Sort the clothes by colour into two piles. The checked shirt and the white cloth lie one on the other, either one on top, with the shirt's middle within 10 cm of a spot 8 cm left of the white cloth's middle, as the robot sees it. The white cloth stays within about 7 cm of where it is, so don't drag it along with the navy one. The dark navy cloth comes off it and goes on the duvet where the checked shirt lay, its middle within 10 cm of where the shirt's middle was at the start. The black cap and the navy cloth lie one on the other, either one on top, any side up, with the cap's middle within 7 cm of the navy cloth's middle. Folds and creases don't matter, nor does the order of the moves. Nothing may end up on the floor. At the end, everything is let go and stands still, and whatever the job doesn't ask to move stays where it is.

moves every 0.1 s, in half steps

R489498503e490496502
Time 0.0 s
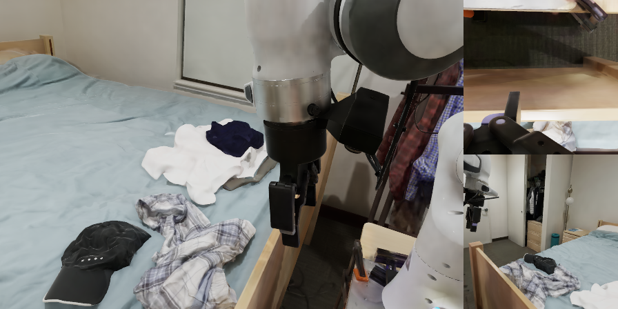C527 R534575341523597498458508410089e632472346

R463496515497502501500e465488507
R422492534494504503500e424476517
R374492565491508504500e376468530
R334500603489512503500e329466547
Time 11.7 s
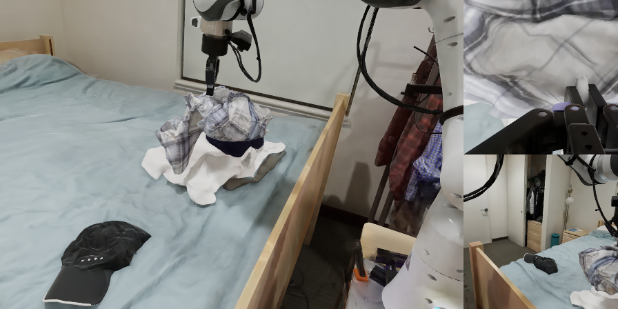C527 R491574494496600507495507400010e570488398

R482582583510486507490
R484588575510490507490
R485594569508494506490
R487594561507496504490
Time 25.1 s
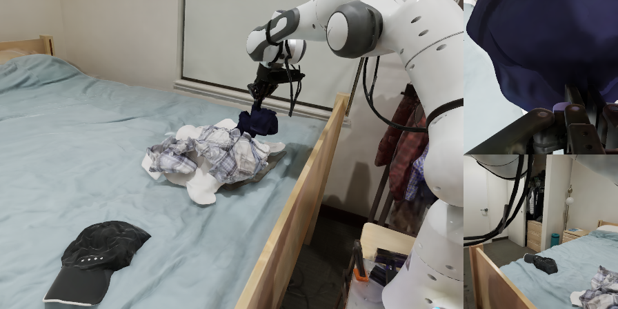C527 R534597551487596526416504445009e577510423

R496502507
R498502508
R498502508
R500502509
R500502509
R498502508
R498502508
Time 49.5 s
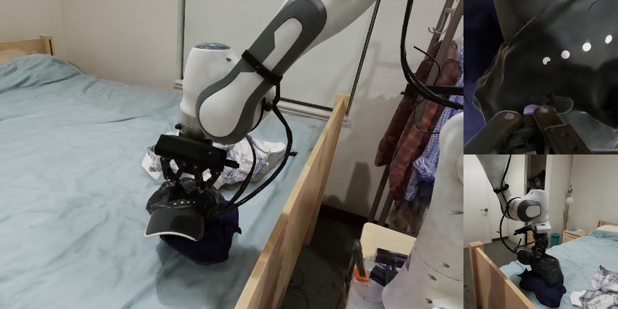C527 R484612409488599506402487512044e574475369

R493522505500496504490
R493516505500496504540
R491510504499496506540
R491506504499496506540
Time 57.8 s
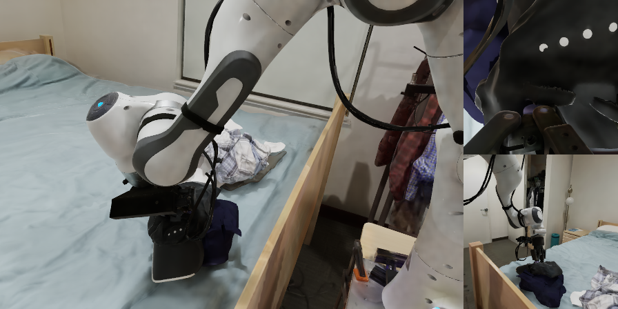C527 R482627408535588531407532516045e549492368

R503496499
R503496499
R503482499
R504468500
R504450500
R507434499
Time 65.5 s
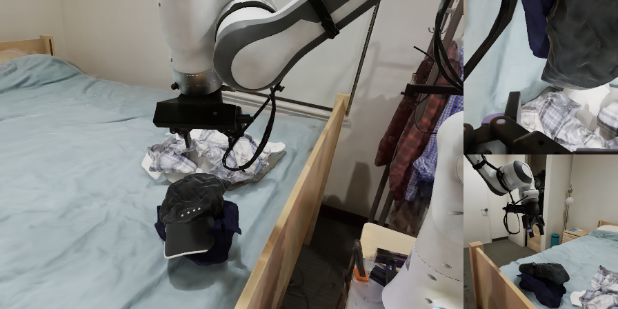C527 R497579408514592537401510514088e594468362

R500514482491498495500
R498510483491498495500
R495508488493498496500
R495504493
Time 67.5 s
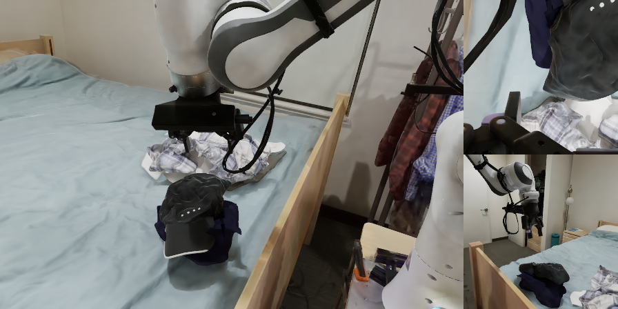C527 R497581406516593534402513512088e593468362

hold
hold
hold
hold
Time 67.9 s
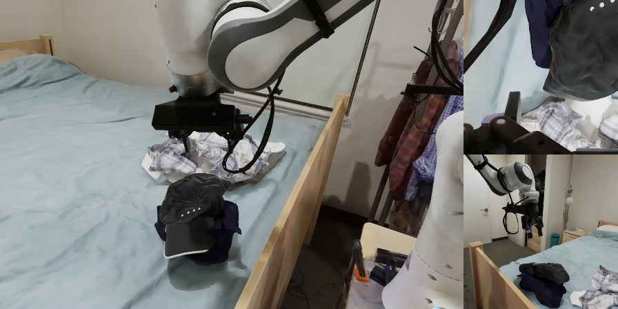C527 R497581406516593534402513512088e593468362

done
